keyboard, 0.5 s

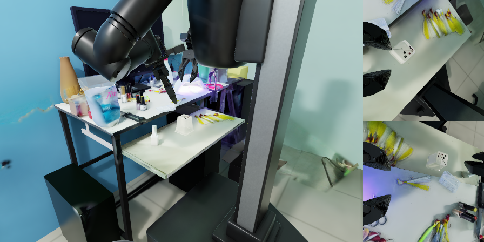R 27 256 1133, -20 90 -38, -89 0 46, 49. L -27 284 870, 42 91 4, 10 0 -99, 39. Camera 356, 0 40 91, 100 0 0

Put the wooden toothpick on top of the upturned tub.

esc
